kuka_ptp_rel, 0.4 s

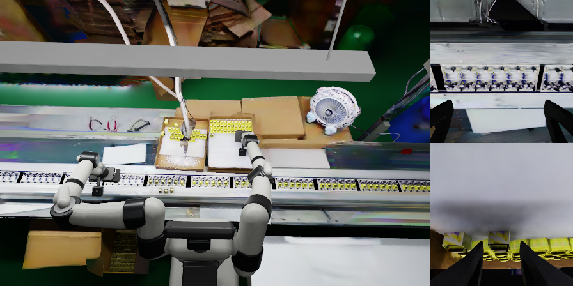R joints -45 10 -39 -35 -121 -26 -12, 646 -204 22, 61 -4 -79, 7 100 1, 36. L joints -43 84 -54 -92 -103 -61 8, 308 479 119, 0 1 -100, -1 100 1, 89. Camera -111 -29 1288, 48 -1 -88, 2 -100 2

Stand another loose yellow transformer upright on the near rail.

R: PTP_REL {A1 -0.12, A2 0.07, A3 -1.26, A4 0.23, A5 0.88, A6 0.71, A7 -0.28}
R: GRIP(9.1)
